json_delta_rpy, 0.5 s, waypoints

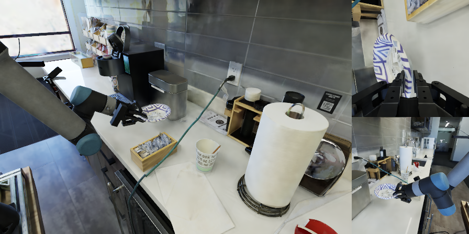R 596 55 97, 79 -17 -58, -57 12 -81, 14. Camera 234 -574 552, 57 63 -53, 75 -66 2

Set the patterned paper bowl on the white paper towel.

{"arm": {"position": {"x": -79.0, "y": -155.8, "z": 33.9}, "rotation": {"roll": -0.1, "pitch": -0.8, "yaw": -5.1}}}
